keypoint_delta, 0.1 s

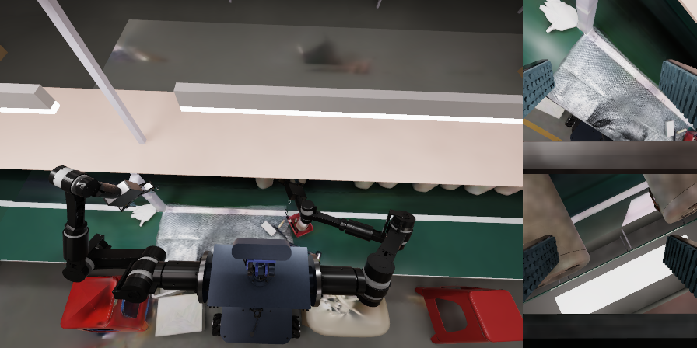R 187 1261 688, -15 41 90, -90 -43 5, 84. L -476 952 407, 0 95 32, 77 -20 60, 84. Camera 1422, 2 88 48, 100 -2 0

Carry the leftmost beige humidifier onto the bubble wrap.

R502523499485476517475507479 L500500500
